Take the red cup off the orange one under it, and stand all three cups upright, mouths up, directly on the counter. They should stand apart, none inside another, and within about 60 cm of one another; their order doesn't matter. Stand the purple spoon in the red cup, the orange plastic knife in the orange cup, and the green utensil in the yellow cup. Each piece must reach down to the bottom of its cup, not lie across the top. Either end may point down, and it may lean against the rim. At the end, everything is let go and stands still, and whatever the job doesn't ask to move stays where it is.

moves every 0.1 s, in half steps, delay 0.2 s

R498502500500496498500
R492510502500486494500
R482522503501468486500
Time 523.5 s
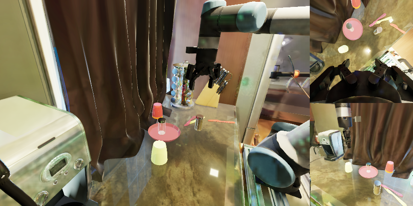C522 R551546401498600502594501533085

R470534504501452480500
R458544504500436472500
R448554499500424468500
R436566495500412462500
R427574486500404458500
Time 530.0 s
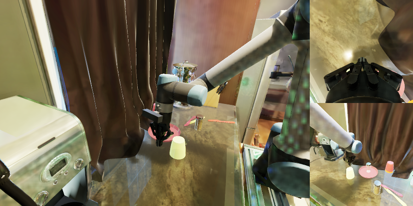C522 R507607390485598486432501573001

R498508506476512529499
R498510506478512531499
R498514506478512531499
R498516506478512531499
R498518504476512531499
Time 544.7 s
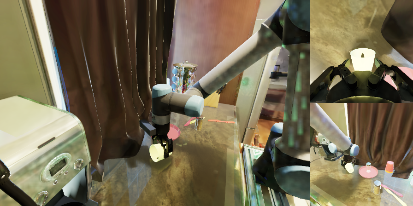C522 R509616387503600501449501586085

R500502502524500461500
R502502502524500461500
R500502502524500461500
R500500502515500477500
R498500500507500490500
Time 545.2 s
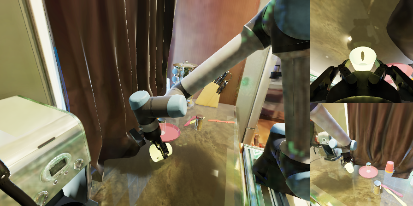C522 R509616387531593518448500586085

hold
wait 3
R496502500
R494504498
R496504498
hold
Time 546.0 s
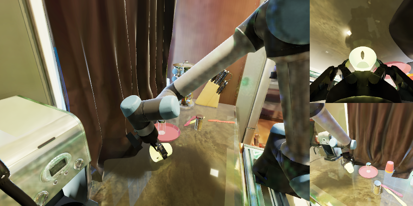C522 R509616387538590523448500586085

R498500500500500500460
R498500500500500500460
R500498500500500500460
R500498500500500500460
R500496500500500500460
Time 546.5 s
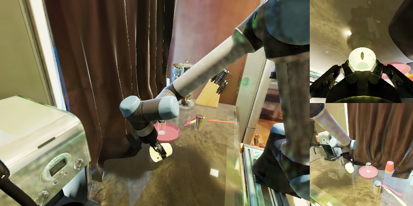C522 R508616387538590523448500586069

R500496500500500500460
R502486500491500514490
R502474500482500529490
R502468502476500539490
R502470502476500539490
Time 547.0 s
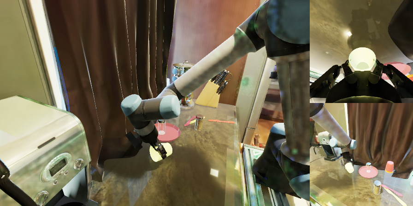C522 R508614387531593518448500586069

R504474504478500539490
R506476502478500539490
R506482502478500539490
R504484502476500537490
R504488504478500537490
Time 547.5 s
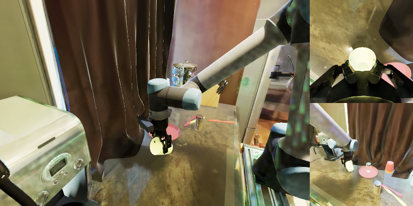C522 R509609387500600500448500586069

R504488504478500539490
R506490502478500539490
R506490502476500539490
R506494502476500537490
R506496502478500539490
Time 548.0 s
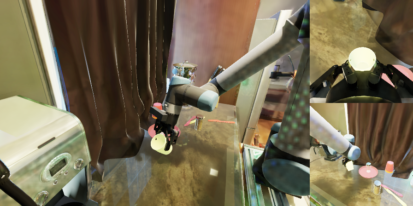C522 R509607388473595483448500585069

R504500502478500539490
R504502502478500539490
R504506502476500539490
R506510502478502539490
R506512502476502537490
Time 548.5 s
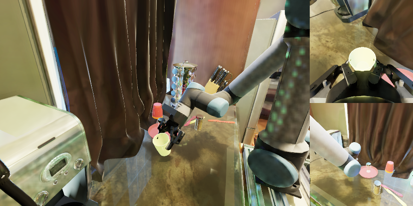C522 R510606388444575465448500585069

R506514502478500537490
R504514502485500523490
R504512500493500510490
R502506498498500500516
R502504498500500500516
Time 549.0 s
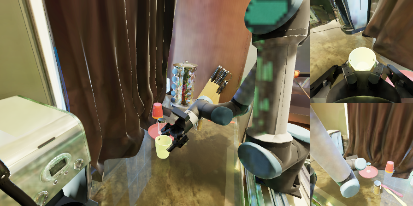C522 R511609389429555457448500585069

R502502500500500500516
R502502500500500500510
hold
hold
R510494505
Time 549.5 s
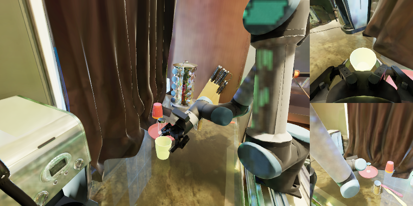C522 R511610389429555456448500585085

R517486511
R523482515
R523482515
R523482515
R523480517
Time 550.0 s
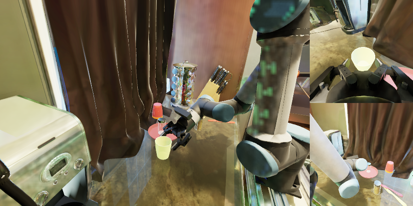C522 R514607391429555456448500585085

R521478517
R519476517
R519476515
R519476515
R519476515
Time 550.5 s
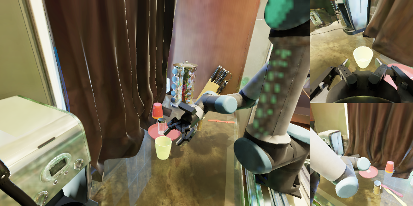C522 R520603394429555456448501585085

R511472511
R506468508
R500464504
R500464504
R500476502
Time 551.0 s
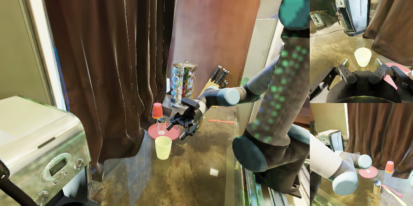C522 R522596395429555456448501585085

R500476502
R500472504
R500464504
R500464504
R500476502
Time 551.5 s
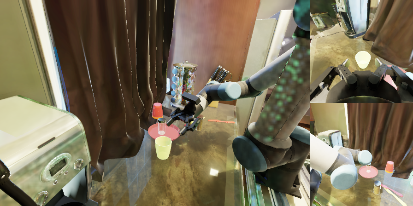C522 R522591395429555456448501585085

R500486502
R500496502
hold
hold
hold
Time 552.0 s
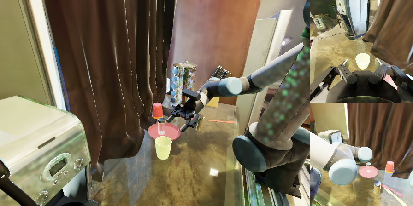C522 R522587396429555456448500585085

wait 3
R497498522500504498500
R490496576502512494500
R482496653503522490500
R480500723503534486500
R485510770503542484500
R494524790505548484500
R506538787505548488500
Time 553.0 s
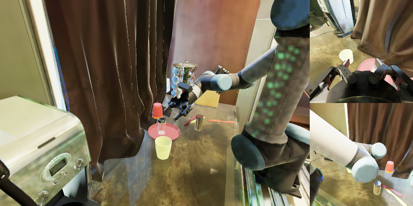C522 R519586426427560469462501592085

R514544757502544492500
R519542705500536496500
R515532629500524498500
R509518557500512498500
R503508512
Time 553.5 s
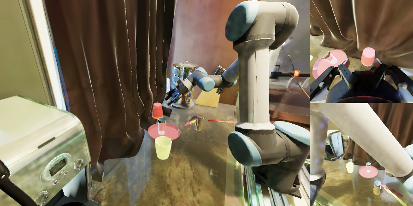C522 R521594486425567498497500600085

R500504500
hold
hold
R490510497
R482518499
R474524499
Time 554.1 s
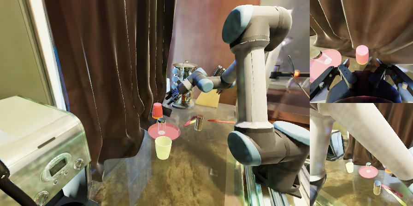C522 R522595488426567499498500600085

R474524499
R474522499
R476522499
R478520501
R478520499
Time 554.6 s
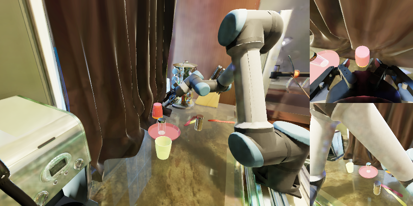C522 R516600488426567499498500600085

R476522499
R474524499
R474524499
R474522499
R482516499
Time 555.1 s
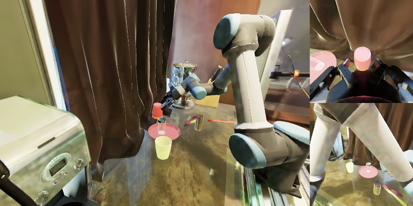C522 R511605488426567499498500600085

R486514499500498500460
R488512499500498500460
R490510499500500500460
R494504500500500500460
R498504498498500500460
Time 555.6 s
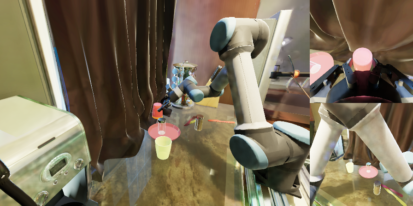C522 R507608488426567498498500600061

R498504498498500500460
R498492498500500500460
R500480498
R500470498
R500466498
